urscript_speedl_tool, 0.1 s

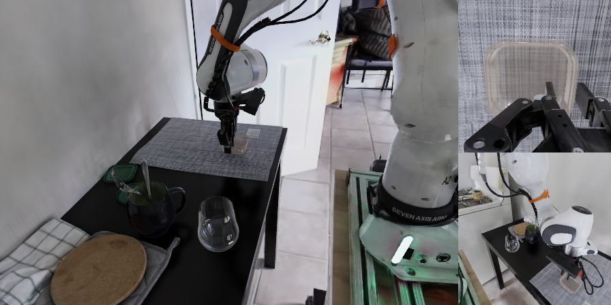R -25 511 826, 0 100 0, -27 0 -96, 30. Camera 542, -3 54 84, 100 5 0

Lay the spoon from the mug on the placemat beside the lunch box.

speedl(in_tool([0.005, 0.001, -0.003, 0.00, 0.00, 0.00]), a=5)
rq_move(167)
